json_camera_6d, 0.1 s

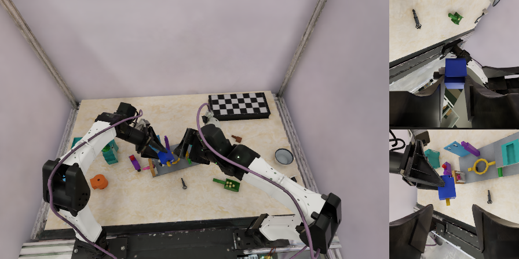R -33 80 803, -55 -17 82, 78 25 58, 70. L -128 90 870, 77 40 50, 60 -73 -33, 33. Camera 983, 0 -56 -83
{"right": {"position": [-0.033, 0.080, 0.803], "rotation": [0.301, -0.954, 0.007, 0.777, 0.250, 0.577], "gripper": 0.070}, "left": {"position": [-0.128, 0.090, 0.870], "rotation": [-0.239, -0.550, 0.801, 0.596, -0.734, -0.326], "gripper": 0.033}}

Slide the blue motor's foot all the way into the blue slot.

{"right": {"position": [-0.033, 0.080, 0.804], "rotation": [0.302, -0.953, 0.007, 0.778, 0.250, 0.577], "gripper": 0.070}, "left": {"position": [-0.102, 0.066, 0.854], "rotation": [-0.225, -0.461, 0.859, 0.499, -0.811, -0.305], "gripper": 0.000}}
